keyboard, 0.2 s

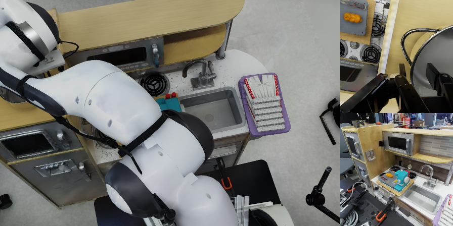R -356 966 565, 0 100 0, -90 0 -43, 32. Camera 1462, 0 91 42, 100 0 0

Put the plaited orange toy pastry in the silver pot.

> d12 r35 w1 q1 z2
